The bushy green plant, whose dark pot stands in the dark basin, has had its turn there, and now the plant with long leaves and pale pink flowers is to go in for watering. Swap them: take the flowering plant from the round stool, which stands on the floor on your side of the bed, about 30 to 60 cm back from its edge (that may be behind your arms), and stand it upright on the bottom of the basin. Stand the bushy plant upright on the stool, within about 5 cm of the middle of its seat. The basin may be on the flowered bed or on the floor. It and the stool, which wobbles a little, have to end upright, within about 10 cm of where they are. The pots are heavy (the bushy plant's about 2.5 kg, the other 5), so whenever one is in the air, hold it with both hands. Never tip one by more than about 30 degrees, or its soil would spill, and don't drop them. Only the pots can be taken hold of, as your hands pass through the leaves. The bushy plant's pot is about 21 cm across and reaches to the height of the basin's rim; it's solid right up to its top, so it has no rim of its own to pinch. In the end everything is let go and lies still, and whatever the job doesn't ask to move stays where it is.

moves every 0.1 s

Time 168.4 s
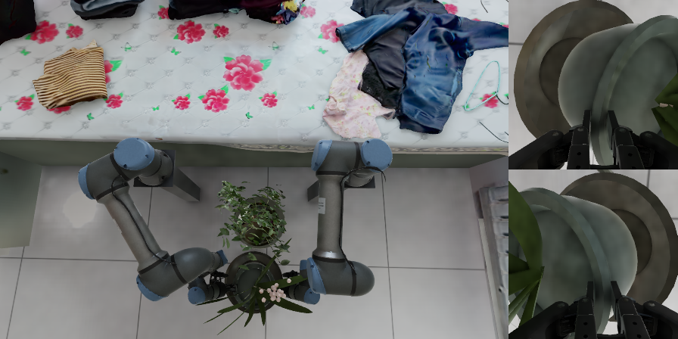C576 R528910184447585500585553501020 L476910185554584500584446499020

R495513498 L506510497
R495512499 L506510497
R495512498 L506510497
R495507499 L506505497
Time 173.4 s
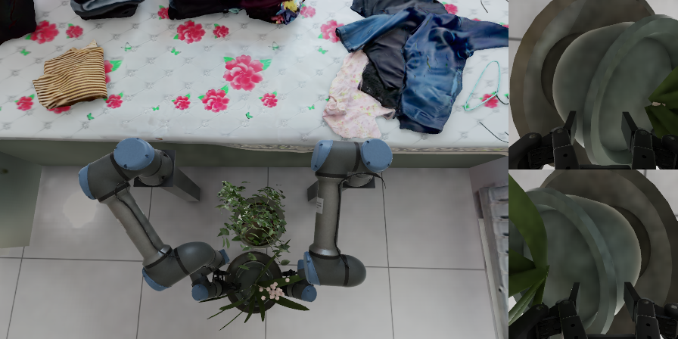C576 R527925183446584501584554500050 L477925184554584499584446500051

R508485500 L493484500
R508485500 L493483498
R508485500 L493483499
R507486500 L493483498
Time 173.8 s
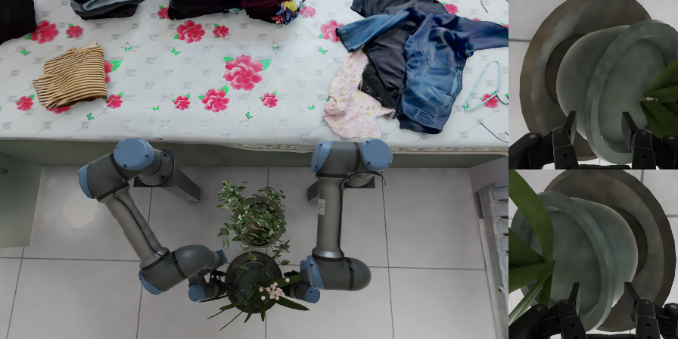C576 R530919183446584501584554500050 L474919184554584500584446500051

R506489501 L496486499
R505488501 L496486498
R505487501 L497485499
R505484500 L495482499
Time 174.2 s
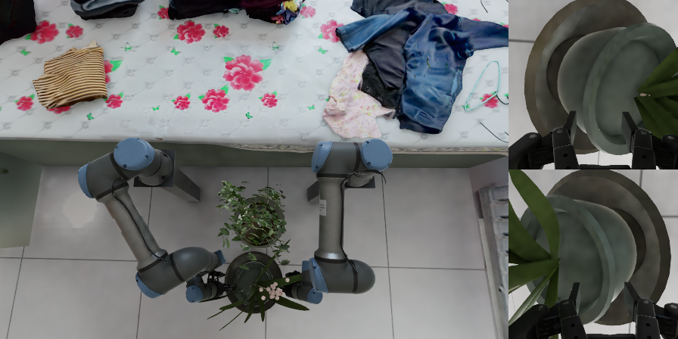C576 R532915183446584501584554500050 L472915184554584500584446500051

R506484500 L496482499
R506484501 L495482499
R506485501 L496482498
R504488501 L497485499
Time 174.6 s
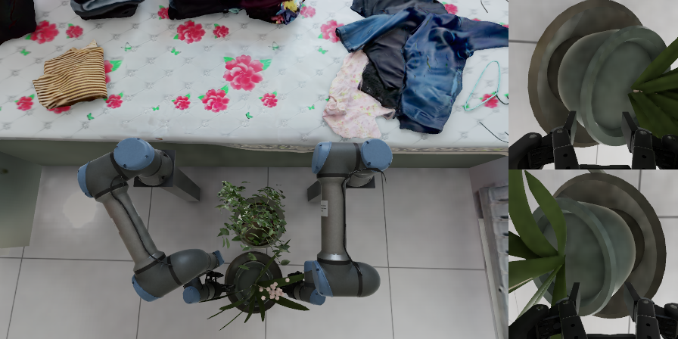C576 R534909183446584501584554500050 L470909184554584500584446500051

R504488500 L498485499
R504486501 L498484499
R504484501 L497482498
R504483501 L497482498
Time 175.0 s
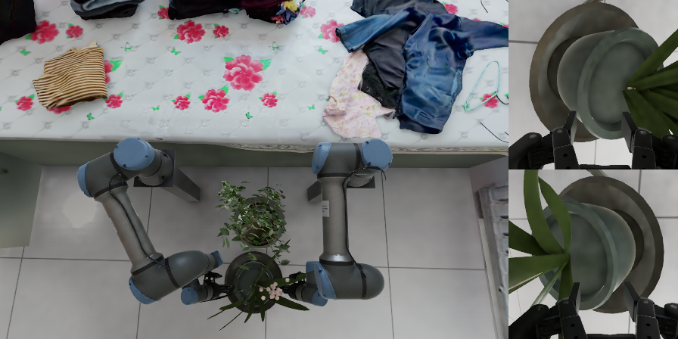C576 R535904183446584501584554500050 L468904184554584500584446500051

R504484500 L497482499
R504484500 L497481499
R503488501 L498485499
R503487501 L498485499
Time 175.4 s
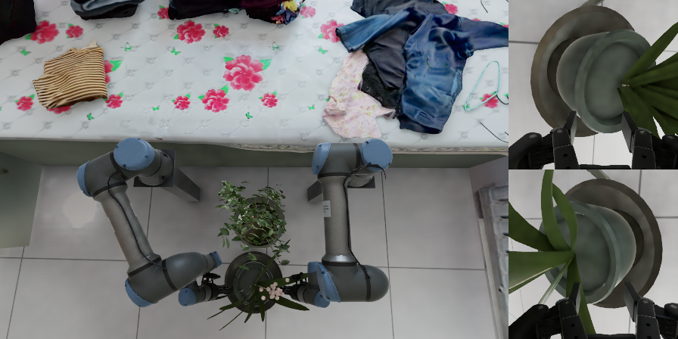C576 R536899183446584501584554500050 L467899184554584499584446500051

R504487501 L498485499
R504484500 L497481499
R504484501 L497481499
R504484501 L497481499
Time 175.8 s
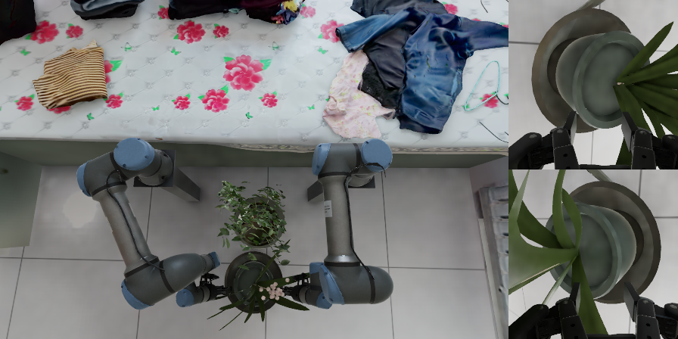C576 R538893183446584500584554500050 L466893184554584500584446500051

R504484501 L497482499
R503488501 L497485499
R501493502 L499491499
R501499502 L500496499
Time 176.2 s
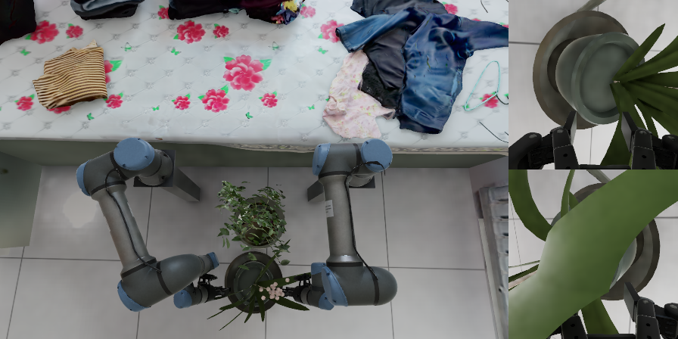C576 R539889183446584500584554500050 L465889184554584499584446500051

R500500502 L501498499
L501498499
L501498499
hold
hold
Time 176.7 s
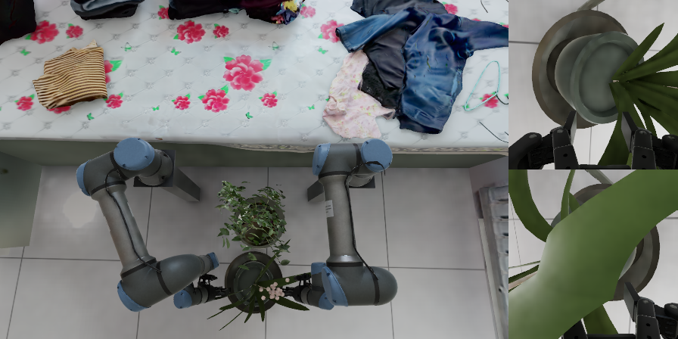C576 R539889183446584500584554500050 L465889184554584499584446500051

hold
hold
hold
hold
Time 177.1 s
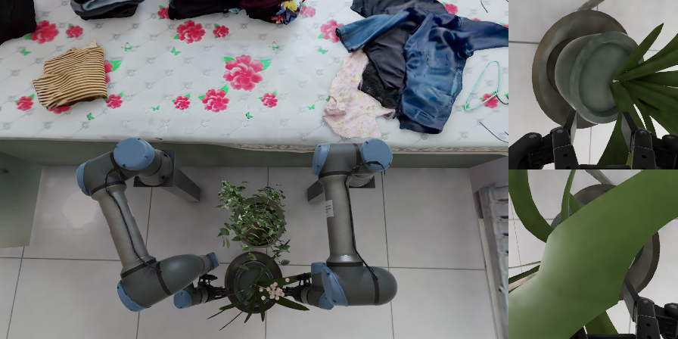C576 R539889183446584501584554500050 L465889184554584499584446500051

hold
hold
hold
hold
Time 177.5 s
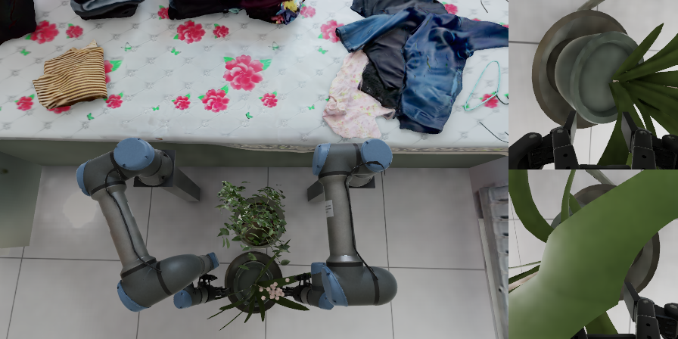C576 R539889183446584501584554500050 L465889184554584499584446500051

hold
hold
hold
hold
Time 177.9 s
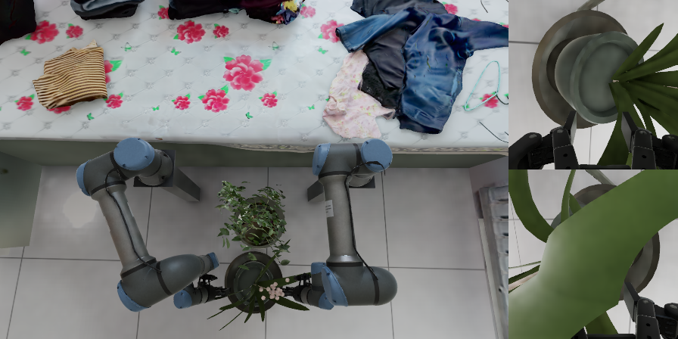C576 R539889183446584501584554500050 L465889184554584499584446500051

done
